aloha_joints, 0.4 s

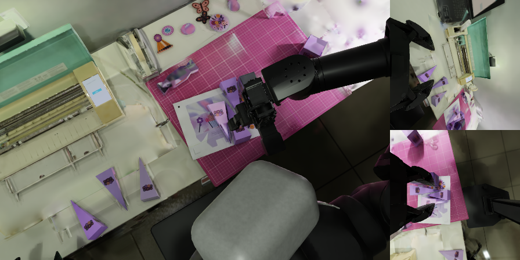R joints -94 -63 115 -129 22 -11 71, 295 -199 156, -1 0 -100, 16 99 -1, 56. L joints 33 8 61 -139 0 45 -77, 259 458 240, 74 -29 -61, -37 -93 -1, 92. Camera 170 49 1140, 18 -10 -98, -50 -87 0
[0.585, 0.145, 1.070, -2.430, -0.002, 0.783, -1.351, 1.00, -1.632, -1.105, 2.014, -2.259, 0.377, -0.190, 1.232, 0.61]

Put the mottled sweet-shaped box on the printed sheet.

[0.585, 0.145, 1.070, -2.430, -0.002, 0.783, -1.351, 1.00, -1.625, -1.017, 2.033, -2.114, 0.233, -0.146, 1.176, 0.62]
